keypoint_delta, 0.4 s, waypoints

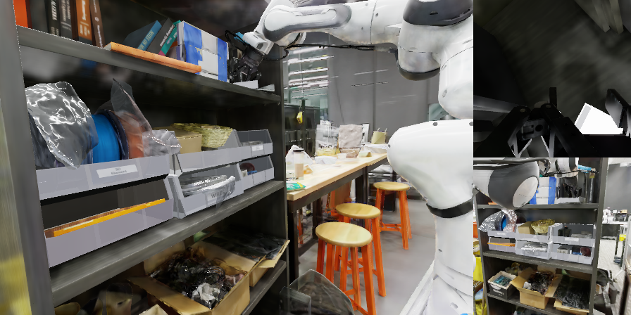R 6 -193 978, -54 74 40, 83 41 37, 54. Camera 624, -1 11 99, 100 5 0

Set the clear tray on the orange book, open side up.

R503498491497500492495502494
